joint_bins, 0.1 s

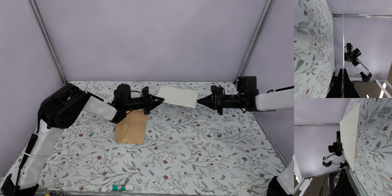R joints 2 98 51 10 -67 59, 372 -223 164, 27 93 -23, -11 -21 -97, 0. L joints -37 139 83 54 40 -91, 415 -56 131, 20 -98 -1, 1 0 100, 1. Camera -175 -7 646, 76 2 -65, 2 -100 -2

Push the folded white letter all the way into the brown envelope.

132 134 130 137 130 133 0 128 128 128 128 128 128 0
